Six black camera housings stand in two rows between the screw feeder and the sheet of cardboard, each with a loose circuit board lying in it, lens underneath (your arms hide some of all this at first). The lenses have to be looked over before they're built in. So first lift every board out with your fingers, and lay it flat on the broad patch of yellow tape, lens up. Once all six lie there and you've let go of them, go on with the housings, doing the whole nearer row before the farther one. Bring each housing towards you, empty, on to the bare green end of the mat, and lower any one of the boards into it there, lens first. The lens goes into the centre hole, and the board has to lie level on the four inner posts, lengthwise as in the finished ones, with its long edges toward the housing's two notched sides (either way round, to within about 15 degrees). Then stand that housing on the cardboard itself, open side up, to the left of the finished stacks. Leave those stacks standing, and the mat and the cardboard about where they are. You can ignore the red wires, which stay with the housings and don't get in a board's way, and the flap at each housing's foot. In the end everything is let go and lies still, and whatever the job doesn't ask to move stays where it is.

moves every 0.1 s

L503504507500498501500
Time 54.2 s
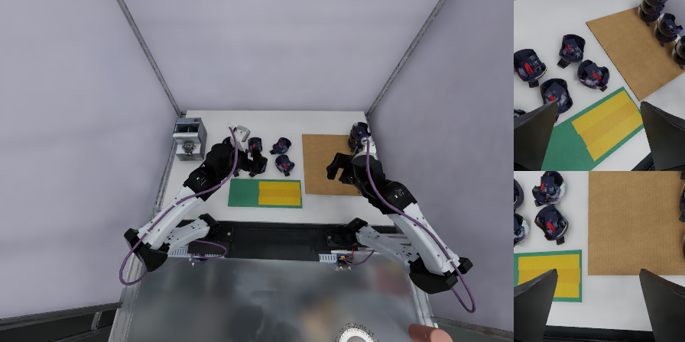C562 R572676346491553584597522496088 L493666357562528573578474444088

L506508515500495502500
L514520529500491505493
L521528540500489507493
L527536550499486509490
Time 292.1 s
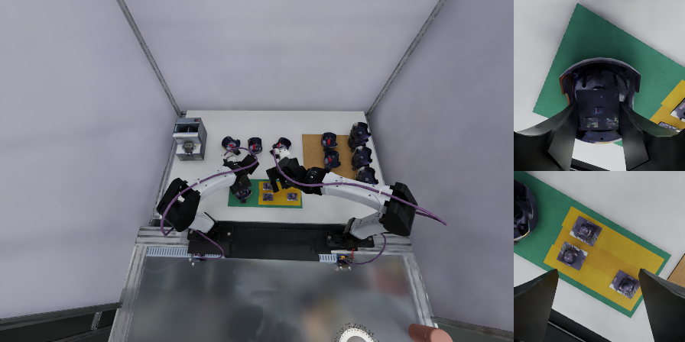C562 R517705348464573558588507547086 L471730349484592536589497546041

L502503500
L502502501
L502502501
L502502500
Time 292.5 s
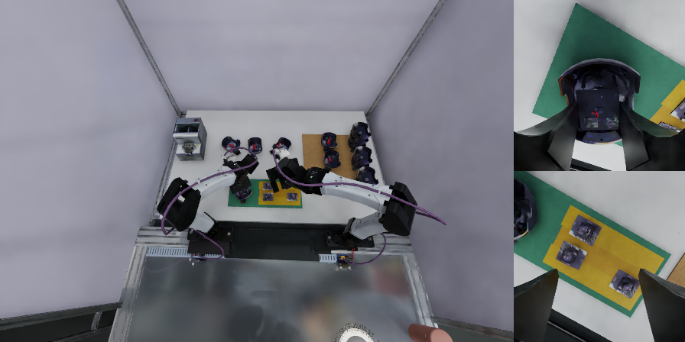C562 R517706348464573558588506547086 L471730350485592536589497546041

L502502500
L501504499498501500490
L501506499497500502490
L500508499497500503490
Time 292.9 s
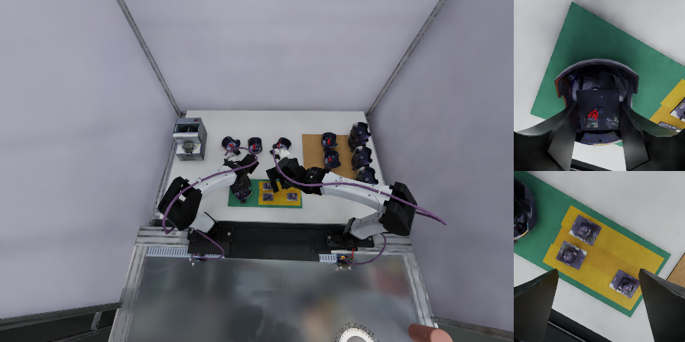C562 R517705348464573558588506547086 L472731350485593534589498545041

L500508500497500503490
L501504501
L502502502499500501490
L501502501
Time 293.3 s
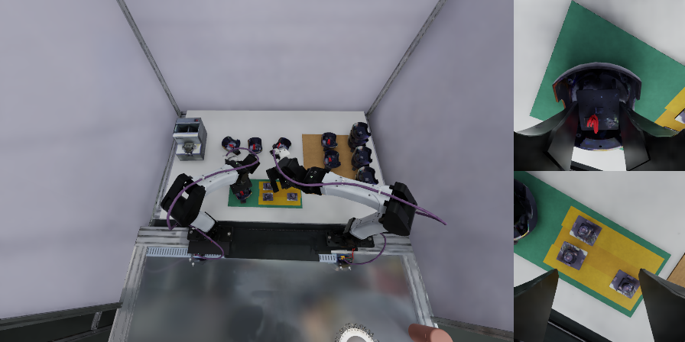C562 R517705348464573558588507547086 L472733350484593532589500545041

hold
hold
hold
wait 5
L499501499500499501514
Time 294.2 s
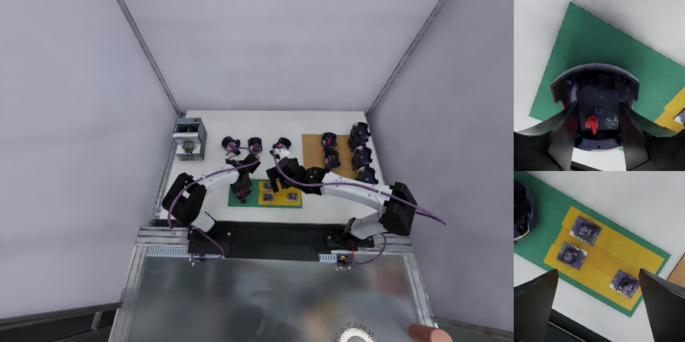C562 R517705348464573558588507547086 L472733350483593532589500545041

L499501499500499501510
L499501499500499501509
hold
hold
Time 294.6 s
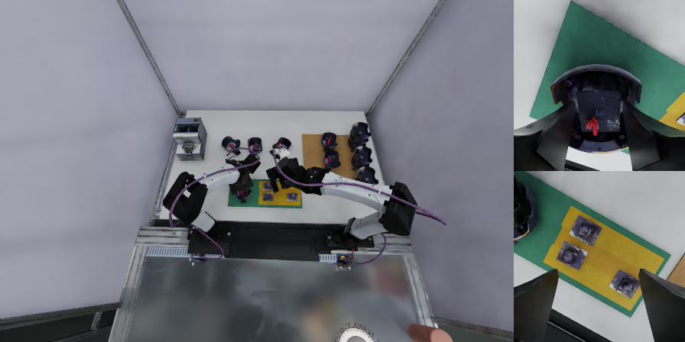C562 R517705348464573558588507547086 L472734350482593531589502545051

hold
L499498501
hold
L499491500504500497500
L499484500506500495500
L497471498510500492500
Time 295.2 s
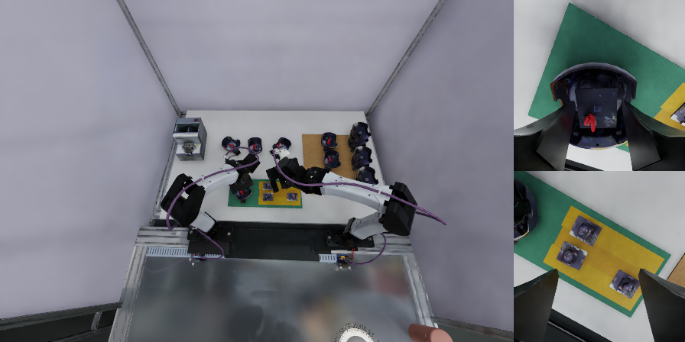C562 R517705348464573558588507547086 L473731351486593535589497546051

L495464495512500491500
L493460497508502495500
L492458502503504499500
L489468530502509504510
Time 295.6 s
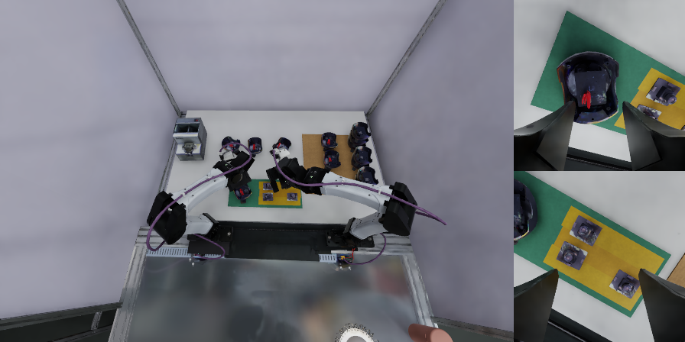C562 R517705348464573558588507547086 L472717352493589546588484544052

L488473558504514505510
R492502501 L485484575504518507517
R484505501 L486490581503522508510
R465511502 L491487584505525507516
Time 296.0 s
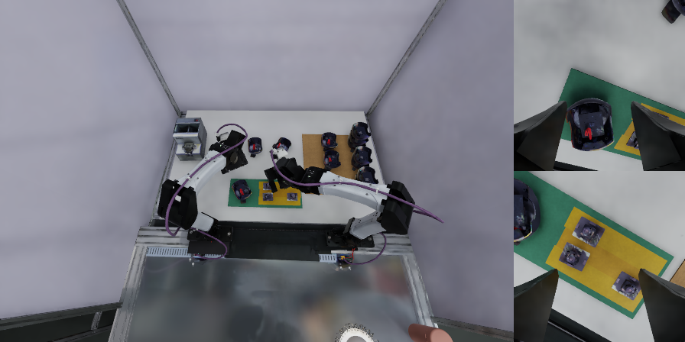C562 R514706348464574557587506548086 L465712373490588547592490538070

R451516502 L493483586507526506510
R437519504501503502500 L494484577508524505513
R430520506502504503500 L495487567507521504507
R429519508503505503500 L497491550505517503507
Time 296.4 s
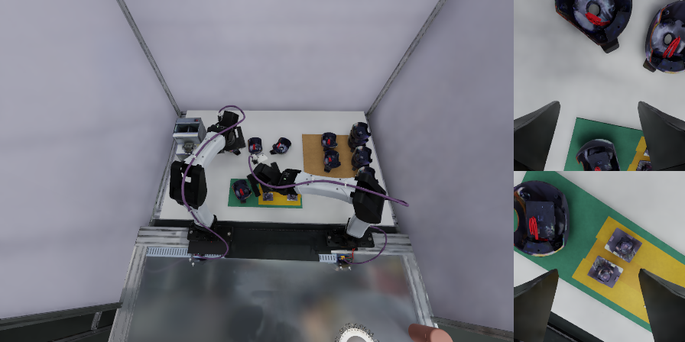C562 R495714347464576554586504551086 L461709394493585552597494522084

R431517509503505504500 L500492539504514502500
R442513508503505504500 L501493527504511501500
R453510508503505503500 L502494520504509500500
R468506507503505502500 L503496513503507499500
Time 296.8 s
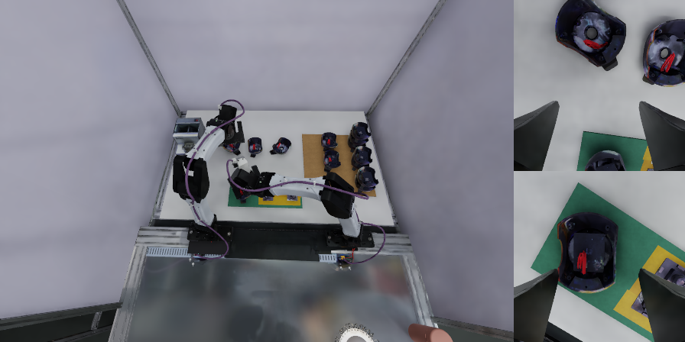C562 R475720347462575555586506551086 L460707401495584553599496515086

R478503507502504502500 L504497512503506499500
R490503505502504500500 L504497511503505498500
R497503504501504499500 L504498510503504498500
R500503503501504499500 L504497510503504498500
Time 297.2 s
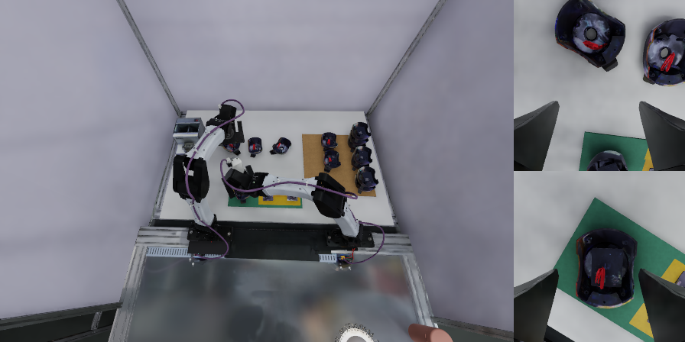C562 R470720348461573556586508551086 L460707401496584553599496514086

R503503502501504499500 L504497510503504498500
R505503502501503498500 L503497510503503499500
R505503503501503498500 L503498508502502499500
R505503503501503498500 L502499504
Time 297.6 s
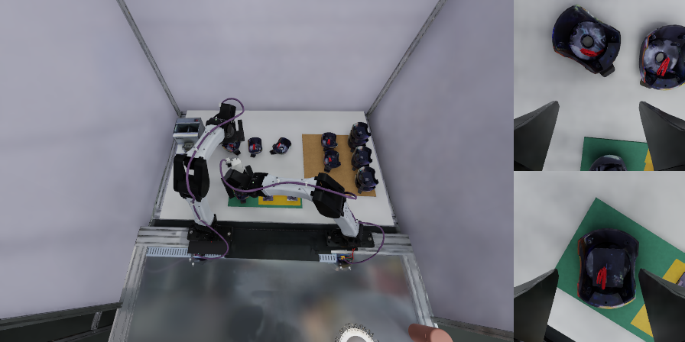C562 R470720348461573556586508550086 L460707403498583555599495511086

R505502503501503499500
R504502503501503499500
R503502502
R503502501
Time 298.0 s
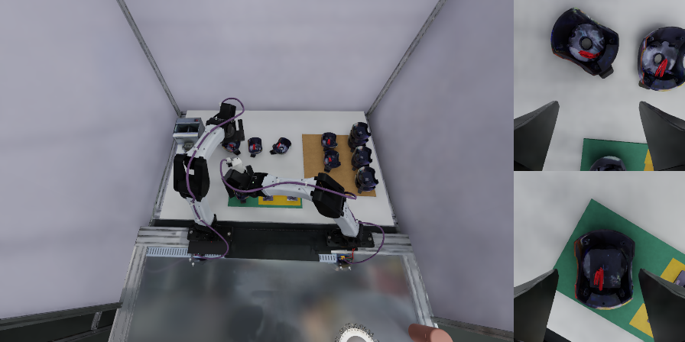C562 R470721349463573557587506548086 L461707404499583556599495511086

R502502500
hold
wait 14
R502508498499500498500
R504514497499499496500
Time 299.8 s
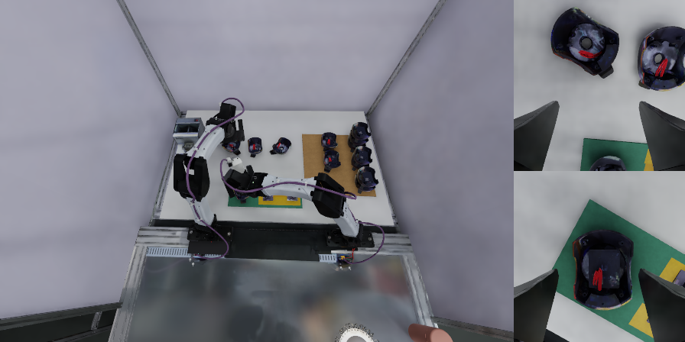C562 R470721349464573558588506548086 L461707404499583556599495511086

R504521497498499495500
R504526497498499494500
R503527499498500494500
R502527499498500494500
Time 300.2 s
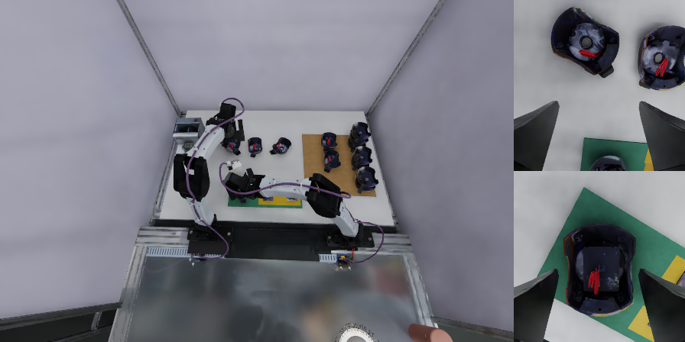C562 R472728348468576556588502548086 L461707403499583555599495511086

R501522500499500495500
R499517500499500497500
R498508501
R497502502500500500500
